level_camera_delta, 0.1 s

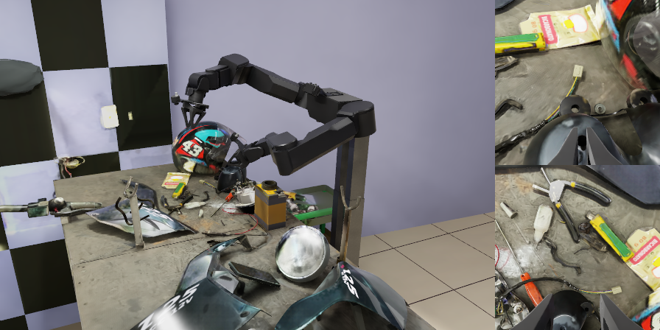R -219 481 1765, -21 96 -18, -66 0 75, 31. L -73 667 1851, -77 52 38, 35 -15 92, 5. Camera 784, 0 34 94, 100 0 0

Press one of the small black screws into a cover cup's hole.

R500500500500500500499 L496500497499499501495
